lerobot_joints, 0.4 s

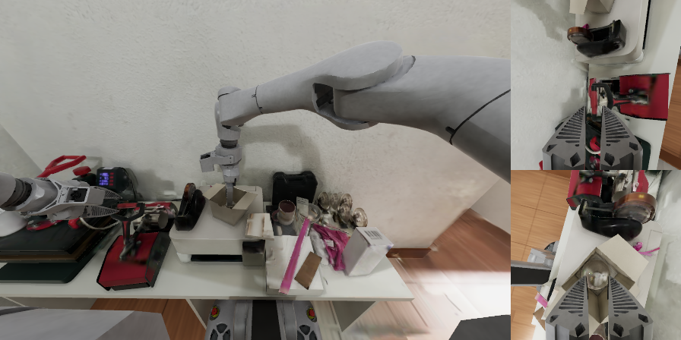R joints 37 9 -114 -64 52 -45 61, 354 145 261, 0 10 -100, 97 26 2, 48. L joints 142 55 -74 -129 10 9 -56, 267 527 313, 64 5 -77, -77 -5 -64, 36. Base. Camera -116 25 703, 84 2 -54, 1 -100 -1
{"right_j1.pos": 36.8, "right_j2.pos": 8.6, "right_j3.pos": -113.8, "right_j4.pos": -63.9, "right_j5.pos": 51.8, "right_j6.pos": -45.5, "right_j7.pos": 60.9, "right_grip.pos": 40, "left_j1.pos": 142.0, "left_j2.pos": 54.6, "left_j3.pos": -74.1, "left_j4.pos": -129.2, "left_j5.pos": 10.0, "left_j6.pos": 9.1, "left_j7.pos": -56.2, "left_grip.pos": 30, "forward.pos": 0.0, "left.pos": 0.0, "turn_left.pos": 0.0}

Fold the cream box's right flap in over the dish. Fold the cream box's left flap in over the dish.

{"right_j1.pos": 41.7, "right_j2.pos": 4.1, "right_j3.pos": -111.0, "right_j4.pos": -68.6, "right_j5.pos": 54.5, "right_j6.pos": -47.0, "right_j7.pos": 61.8, "right_grip.pos": 37, "left_j1.pos": 141.6, "left_j2.pos": 54.2, "left_j3.pos": -74.1, "left_j4.pos": -129.4, "left_j5.pos": 8.2, "left_j6.pos": 9.5, "left_j7.pos": -56.2, "left_grip.pos": 28, "forward.pos": 0.0, "left.pos": 0.0, "turn_left.pos": 0.0}
